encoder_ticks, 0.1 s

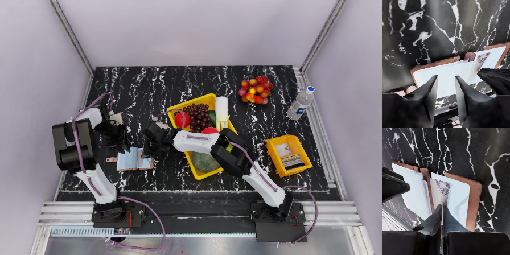R joints 62 137 102 -16 -3 67, 242 233 19, 25 58 -78, 1 -80 -59, 0. L joints 13 104 61 -50 20 9, 263 316 27, 3 -34 -94, 8 -94 34, 25. Camera -172 14 963, 50 1 -86, 0 -100 -1
2753,3604,3206,1862,2011,2807,0,2194,3228,2745,1476,2272,2149,25

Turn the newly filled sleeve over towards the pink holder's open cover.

2753,3615,3211,1849,2014,2806,0,2205,3216,2762,1427,2340,2167,25
